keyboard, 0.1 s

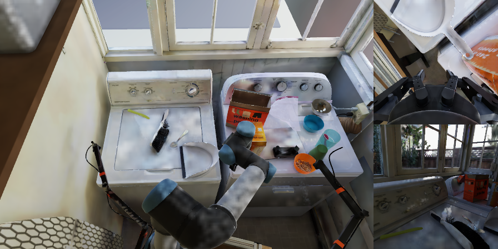R 246 1106 539, 2 100 -8, 62 5 78, 60. Camera 1242, -1 81 58, 100 1 0

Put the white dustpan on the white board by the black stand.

> a1 w3 q1 x1
